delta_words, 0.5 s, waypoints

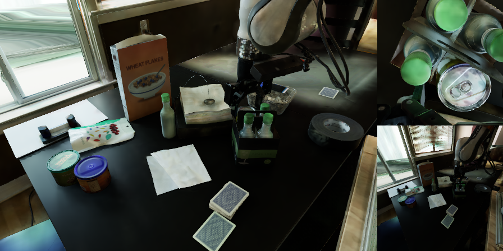R 157 389 593, 0 100 -1, -89 0 -45, 82. Camera 534, -2 59 81, 100 3 0

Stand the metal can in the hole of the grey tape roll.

R left 2 down 7 away 3 tipaway 0 close 44
